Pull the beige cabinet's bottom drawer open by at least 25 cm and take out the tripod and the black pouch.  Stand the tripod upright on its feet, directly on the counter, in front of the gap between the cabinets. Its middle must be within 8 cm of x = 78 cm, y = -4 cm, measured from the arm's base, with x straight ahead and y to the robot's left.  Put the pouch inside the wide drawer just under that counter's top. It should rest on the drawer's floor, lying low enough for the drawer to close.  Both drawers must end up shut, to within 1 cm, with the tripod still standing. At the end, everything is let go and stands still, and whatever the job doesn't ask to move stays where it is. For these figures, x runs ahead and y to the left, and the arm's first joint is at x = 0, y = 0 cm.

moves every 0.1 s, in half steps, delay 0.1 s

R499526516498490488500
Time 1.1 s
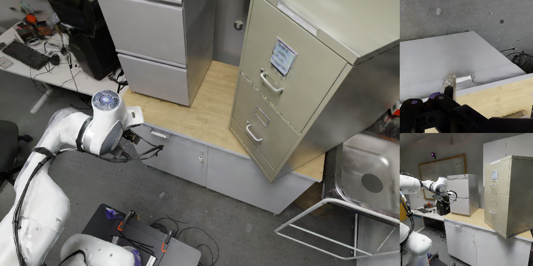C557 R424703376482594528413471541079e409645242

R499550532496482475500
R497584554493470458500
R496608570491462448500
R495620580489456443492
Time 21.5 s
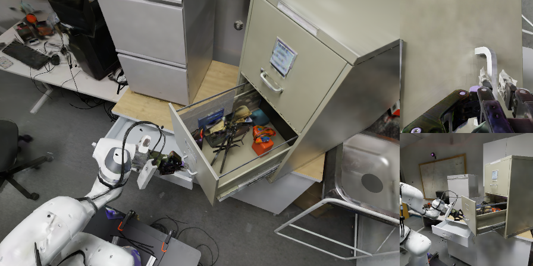C557 R489720351586550504453584473012e407646240

R471510489497500508520
R471510489497500508520
R477506492499498506513
R464480494503502507505
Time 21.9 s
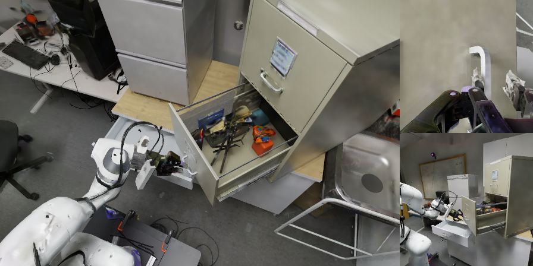C557 R487721350586551503452583472032e406646239

R446456493504506511500
R440412496515520521500
R443376503524530528500
R466356508529538535500
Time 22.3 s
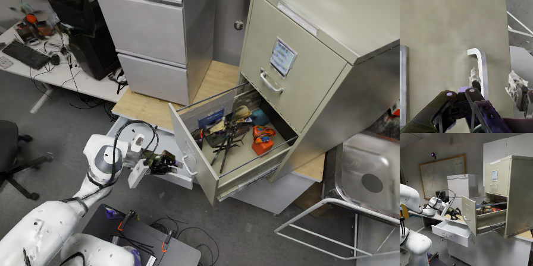C557 R480712348583556499445582482032e406648236

R484356513532542540500
R499364518531544542500
R512372522533546544500
R525376531533546544507
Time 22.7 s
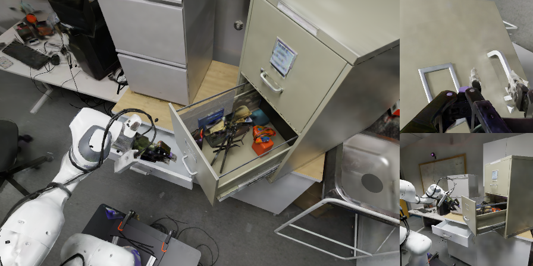C557 R478691347572569494431572510032e406648236

R532378538533546546507
R541380545533548544513
R548382551535548544507
R563398559535550544513
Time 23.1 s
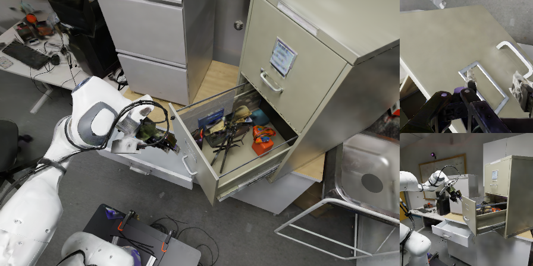C557 R482673347555583493424553538046e408644244

R578414566537550545507
R599436573535552542513
R615450578535552542507
R626468582534552540513
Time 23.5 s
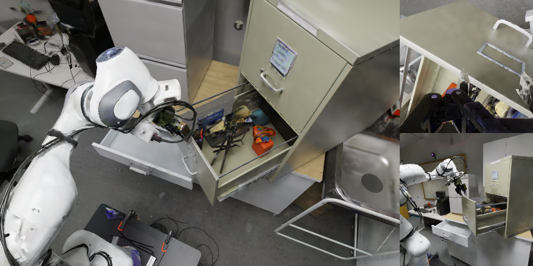C557 R494662352536593498428529564061e415641258

R634478585534550538507
R624488580529542531506
R609492573524536526500
R574492557517524517500
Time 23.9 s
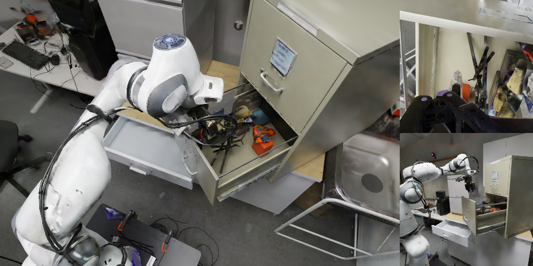C557 R511662360520598506441507581068e426641273

R543490544511514510500
R521488532507508505500
R509488522506504503500
R507490517506504503500
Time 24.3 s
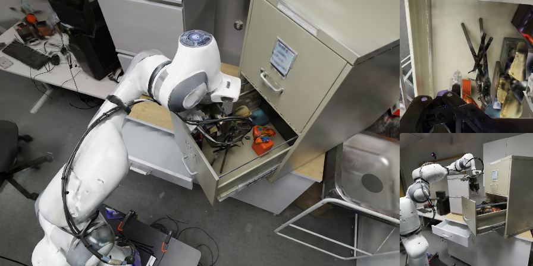C557 R515661363517598508445503584068e431642280

R508492515506504503500
R508496513
R509500510
R507502505
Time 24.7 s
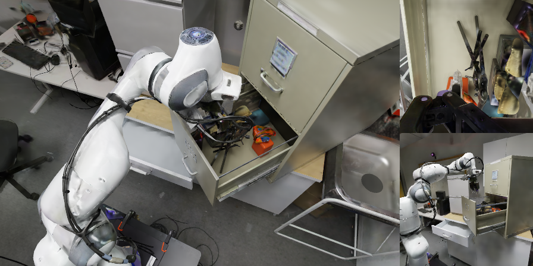C557 R515660365516598510446501584068e432643281

R504502503
hold
hold
R496498497
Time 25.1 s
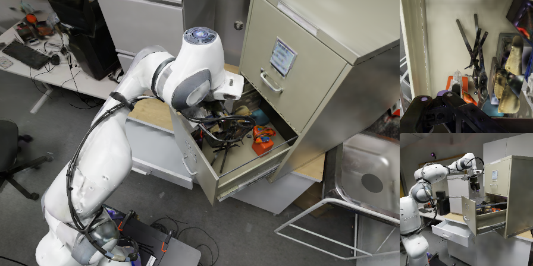C557 R516661365516598510447500585068e432643282

R498500498
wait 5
R516518513505498493500
R534534528511498486500
R552554541514500480500
R559568544514500478500
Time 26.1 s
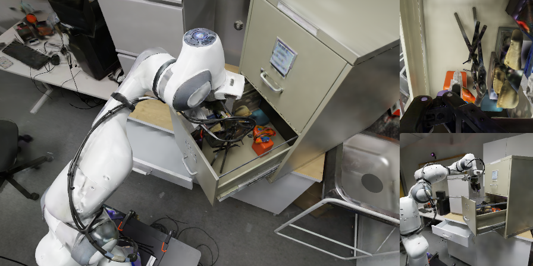C557 R520663369520597514446499584068e432643282

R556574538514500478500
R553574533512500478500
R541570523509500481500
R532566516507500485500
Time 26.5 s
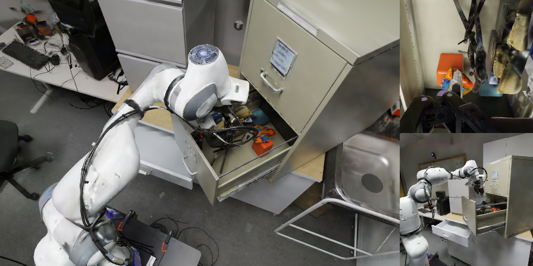C557 R529674377528594520447497585067e432643281

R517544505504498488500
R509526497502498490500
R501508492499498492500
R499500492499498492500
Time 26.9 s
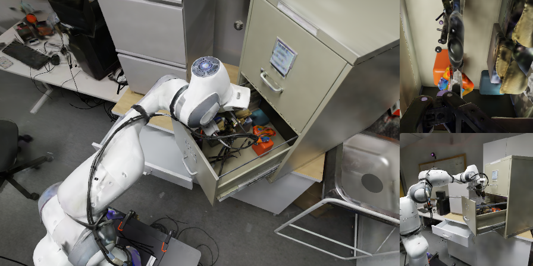C557 R531679379530593522447497585067e431643280

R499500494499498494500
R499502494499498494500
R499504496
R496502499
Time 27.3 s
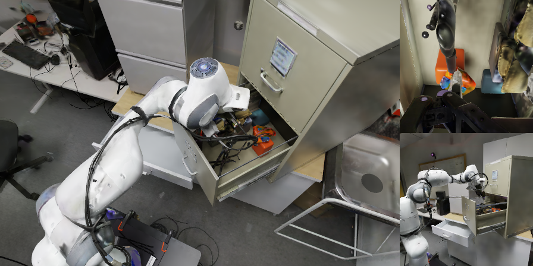C557 R532679377532592522447498585067e431642279

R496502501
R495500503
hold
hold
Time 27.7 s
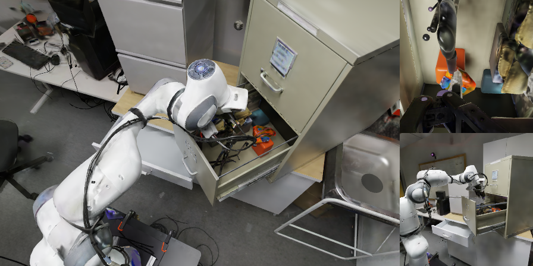C557 R531679377532592522446499584067e430642278

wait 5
R495494471497502504500
R486488439495502507500
R480486412492504511500
R473484394492502513500
R472488400492500513500
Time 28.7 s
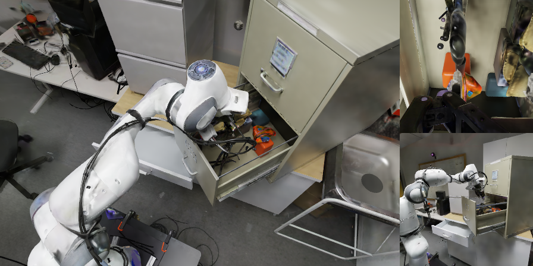C557 R529677368530594519449499586067e428641274

R473492410492498513500
R478500437494496509500
R486504463497496508500
R491508480497494506500
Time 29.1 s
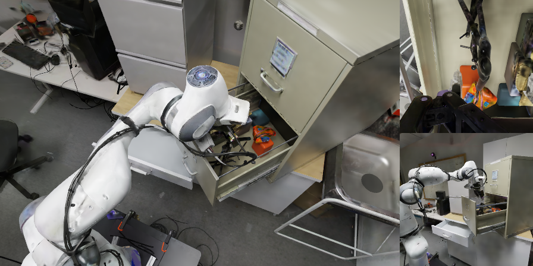C557 R527675360527595517450499587067e426641270

R494508487497494506500
R494508489497494504500
R496506489497494504500
R495502491497496504500
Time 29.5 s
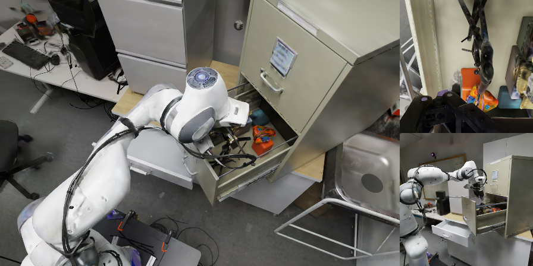C557 R527676359526595516449500586067e425641269

R497500493
R496498497
R498498502
R499498504
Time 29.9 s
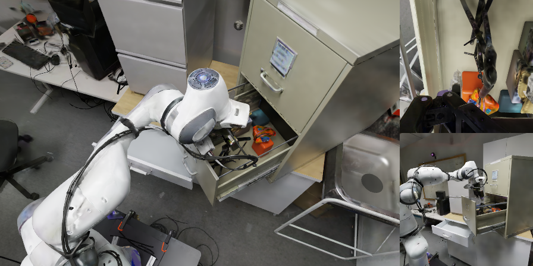C557 R526676358525596516448500586067e425641269

R499498504
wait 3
R510524512
R517550521502502498500
R526578527
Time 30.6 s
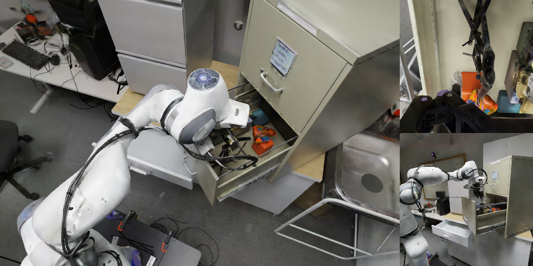C557 R526678358524596516448499585067e426641269

R532596530
R530592525
R525580520
R518552515503502496460
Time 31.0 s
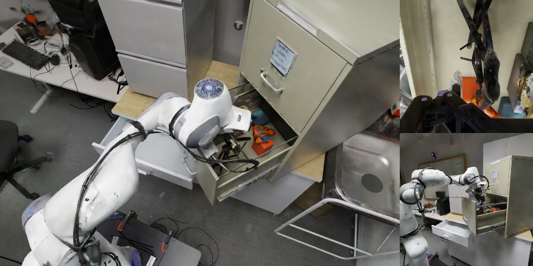C557 R530690362524596515448499585067e427641271

R511530510505502497460
R507514507505502497460
R505508507505502497460
R505506507503502496460
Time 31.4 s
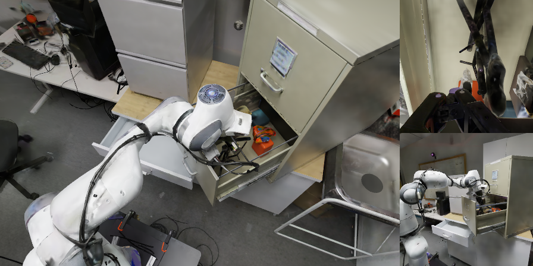C557 R531693362524596516448499585040e427641272

R503506507503502496460
R503506507503502496466
R503506507503502496467
R507478509503502496467
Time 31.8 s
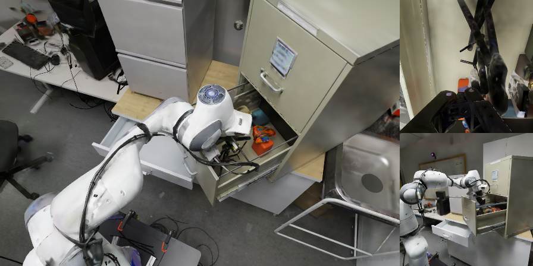C557 R531693363525595517448499585033e427641272

R508448512
R507400519507500495490
R505356529510500491490
R493328539514500488490
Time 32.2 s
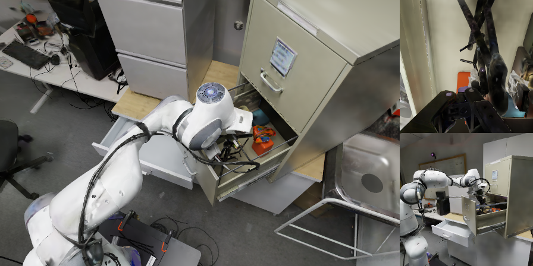C557 R533686364528594520448498586033e427641272

R482320546514498486490
R469324552517498485490
R461328552519498485490
R450334554519500485490
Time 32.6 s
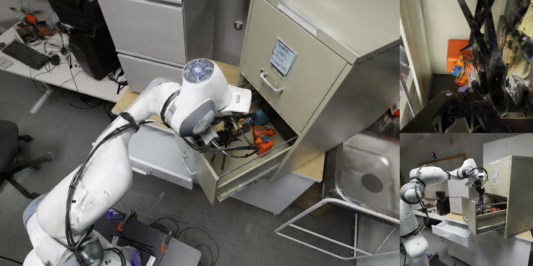C557 R530661371536588530446494584033e427641272

R444338555521500485490
R435344558519500485490
R433348560519500485490
R429352561517500485490
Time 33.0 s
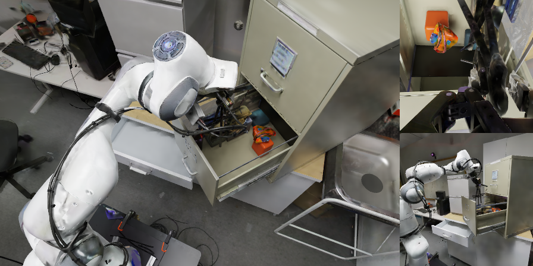C557 R521640381542581541444487582033e426641273

R431356563517500483490
R437372560515502484490
R445386560513502486490
R469422541508504491490
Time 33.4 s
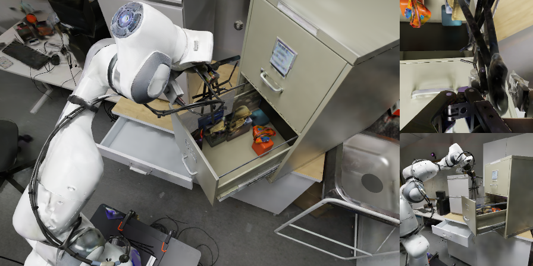C557 R509621389547573550441483579033e425641275

R490452525503504494490
R504472511498506498490
R510482504496506497490
R508482501
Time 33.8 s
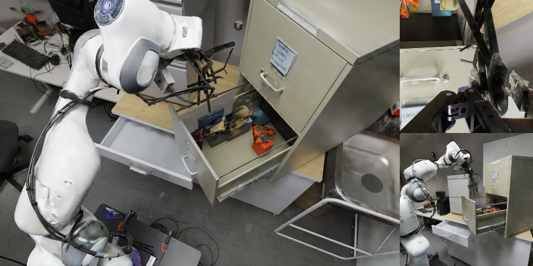C557 R507617393548571551441483579033e426642278

R506482499
R502482500
R500480502
R496482499
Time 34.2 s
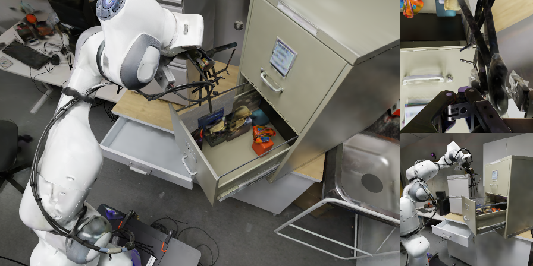C557 R508617393549572549443484581033e427642280

R496486497
R498494498
hold
hold
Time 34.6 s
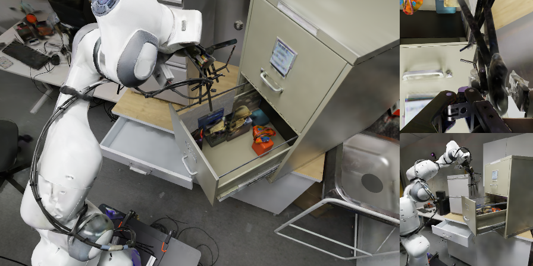C557 R508615393550571549443484581033e427642281

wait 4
R477500527502496498490
R454496555504492499490
R426502591507488497490
R411504617509486495490
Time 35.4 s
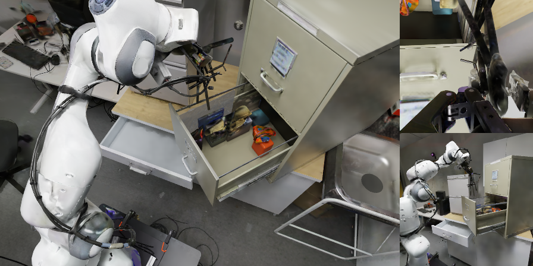C557 R503616398548571551441484579033e427642283

R412522627507484493490
R416538628505480493490
R432570614501478492490
R445596598499476492490
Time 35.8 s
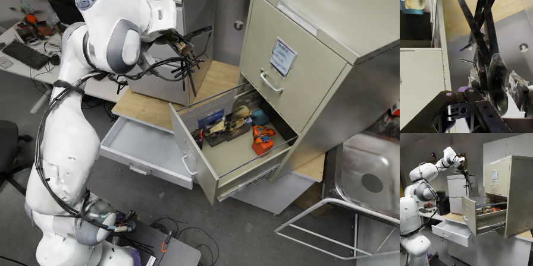C557 R488621417545569557432484572033e426643287

R464626571493476493490
R478644549489476492490
R489654531485476493490
R496658522483474495490
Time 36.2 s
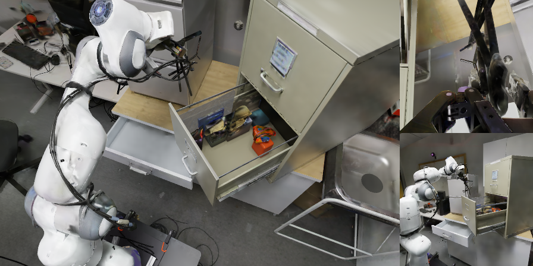C557 R484640430540571558425489565033e425644289

R501656518482474499490
R509652520481476503490
R522648528481478505490
R530648538479480507490
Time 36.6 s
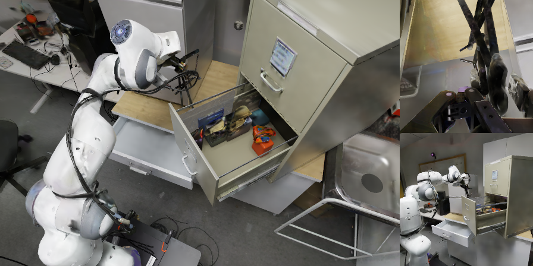C557 R484664434535577553419496558033e427645291

R538644549478482510490
R545642558478482512490
R550636565477484514490
R555630568477486516490
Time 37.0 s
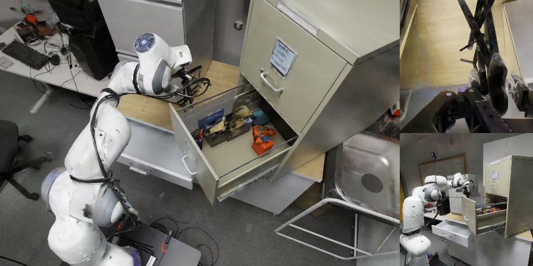C557 R489688441527585545415499553033e431649301

R553628568475486516490
R551628569477486516490
R546618563479488515490
R539608557484490513490
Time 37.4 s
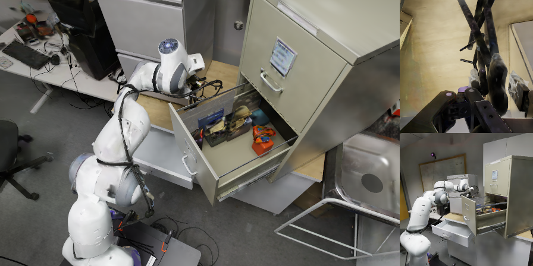C557 R495710448520592533413501549033e438660315

R531588546488492510490
R522570536492492509490
R514552525497492508490
R510538516497494508490
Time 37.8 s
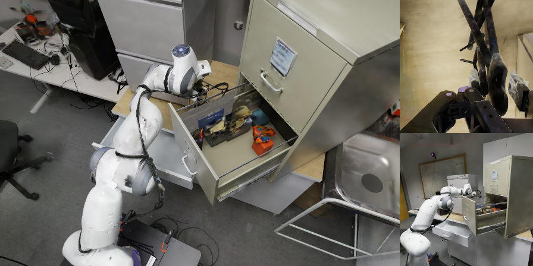C557 R499724454516595528412501548033e443670325

R507526507499494506490
R506520503499494506490
R502512500501494506490
R502512498501496506490
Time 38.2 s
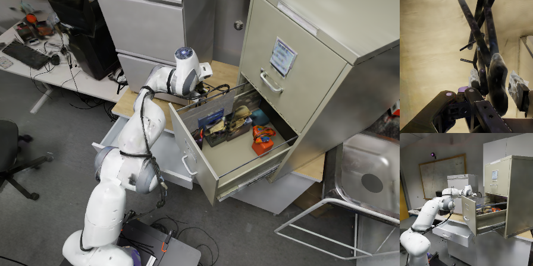C557 R500727455516595527412501547033e444673327

R502512498501496504490
R502512500499496504490
R500512500499496504490
R500512500499496504490
R500512500
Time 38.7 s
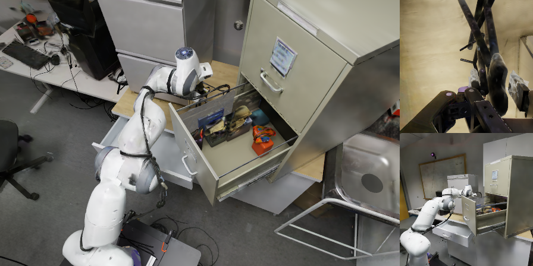C557 R500727455515595528412501547033e444673327

R500512500
R500510500
R498510500
R496510499
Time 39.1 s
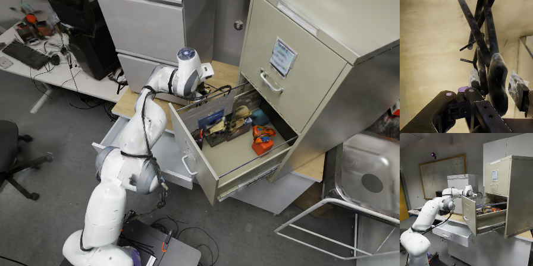C557 R500728455514595528411499546033e444673327

R496510499
R496510499
R496508499500500502533
R496506499500500502533
R496506499500500502533
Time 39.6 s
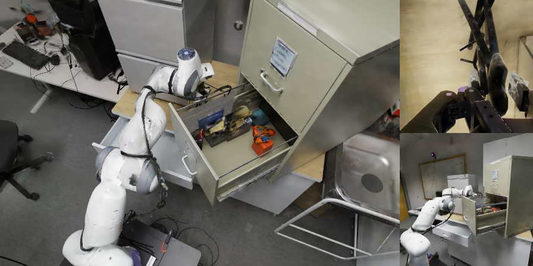C557 R500728455513595528411499546039e444674327

R498500498500500500527
R500486498500500498519
R502476498503500496511
R497442493
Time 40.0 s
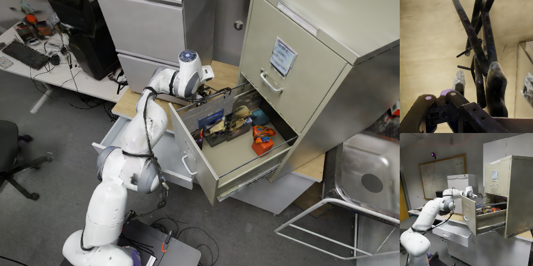C557 R500730456512595528411498546066e444674327

R490414486503498496500
R477374470505490495500
R463348453505482493500
R448338433510472489500
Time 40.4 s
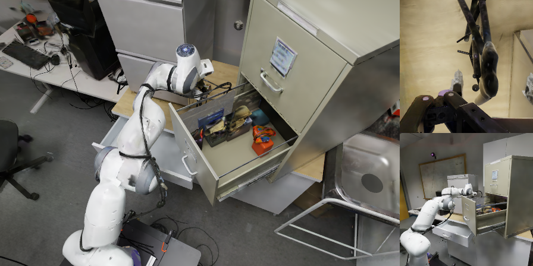C557 R499716455514594532409499542066e443670324

R437340414513464486500
R425356394515454484500
R421368381517448481500
R419384369520442479500
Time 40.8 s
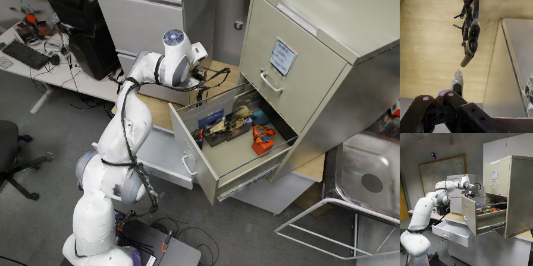C557 R491689447513589544403504522066e437656310

R416396360522440477500
R427412358520438475500
R436426359518438475500
R457442367512440476500
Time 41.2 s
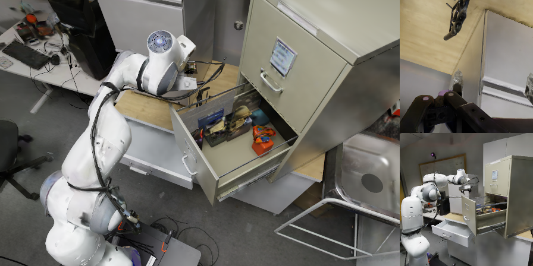C557 R480668430504581558402515487066e428644287

R475452374510440475500
R498464380504438476500
R512472382500434478500
R533482386491432478506
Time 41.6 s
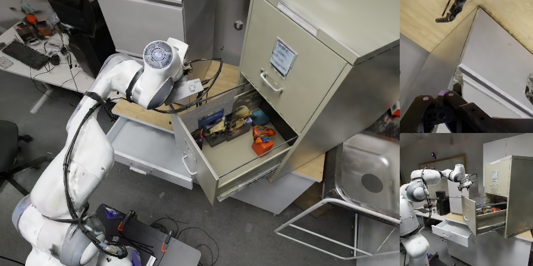C557 R479660416496579561412526461066e423641276

R550488393487430480506
R569498404481430479508
R583504415479430478500
R585524431477430480500
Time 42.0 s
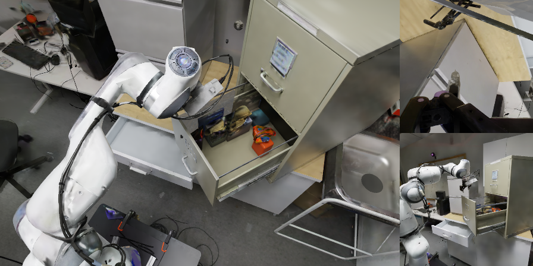C557 R487659398485584552434530431074e426641275

R585540443477430480500
R572560455479430480500
R565574460479430480500
R551594462479430480500
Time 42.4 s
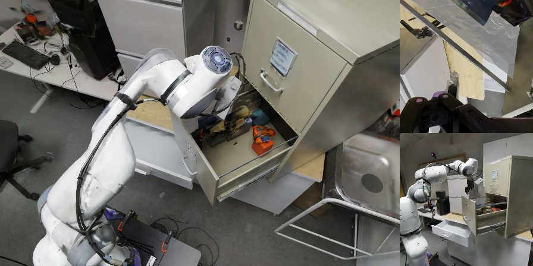C557 R498668389476591534471527408074e433643282

R541606462481430481500
R526610466483436483500
R515612470484442485500
R503604472488452488500
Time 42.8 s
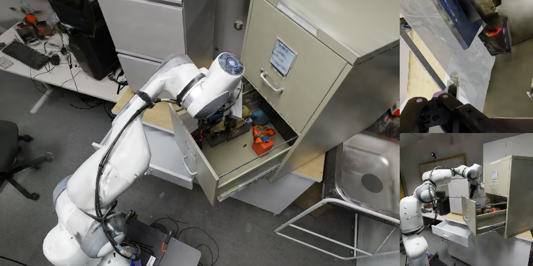C557 R502682386475595521502522402074e436645286

R494596477489460490500
R493564483493474491500
R494538487495486493500
R498518489497496493500
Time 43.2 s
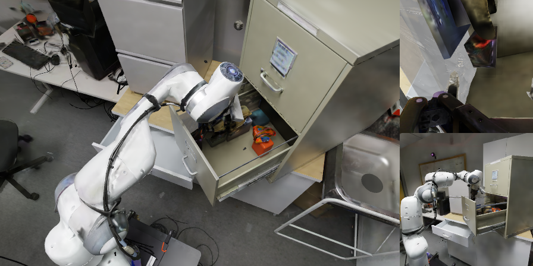C557 R501693384474596513519518403074e437645287

R500508490499500494500
R499506492499500494500
R500508490499500494500
R497506491
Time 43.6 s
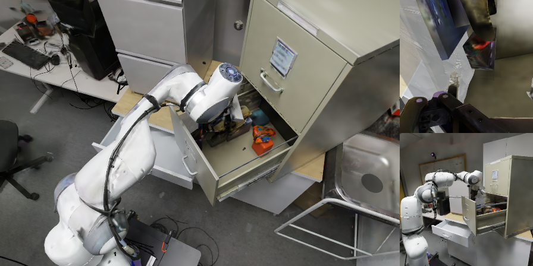C557 R501693383475596513520518404074e436645287

R497504493
R497502495
hold
hold
